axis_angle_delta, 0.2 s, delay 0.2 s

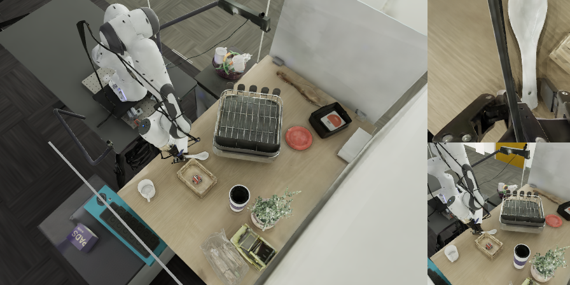R 471 -100 220, 32 29 -90, 66 -76 -2, 34. Camera 999 -508 1687, -29 34 -90, 76 65 1

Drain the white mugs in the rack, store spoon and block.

position: 0.0 -0.2 0.0; rotation: -0.11 -0.58 0.81 1.6; gripper: 0.0
